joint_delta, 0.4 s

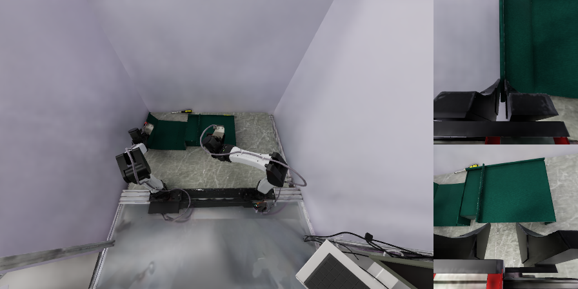R joints 59 92 68 -16 49 41, 309 -5 206, 91 4 -42, -2 -99 -13, 58. L joints 27 93 47 15 3 46, 390 520 115, 79 33 -51, -4 -81 -59, 9. Camera -173 5 965, 51 -3 -86, -2 -100 3

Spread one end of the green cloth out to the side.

R551629615479572506495 L519578456686521539491
